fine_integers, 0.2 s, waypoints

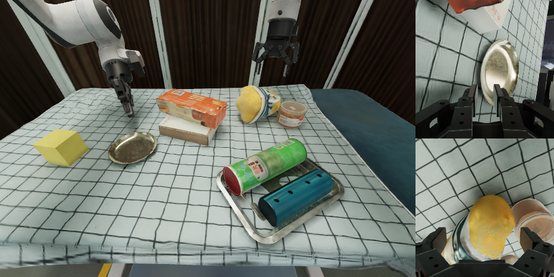R 705 -183 139, -30 7 -95, -45 -89 8, 84. L 540 291 72, -66 -34 -67, -64 -19 74, 20. Camera 86 -2 340, 77 6 -64, 7 -100 -2
70547,-18259,13875,30121,-7370,-4843,8424,54033,29109,7245,19290,-13460,-4932,2008

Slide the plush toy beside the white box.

70132,-18844,13539,29593,-7184,-4951,8429,54357,29542,7158,19856,-13008,-5865,2012
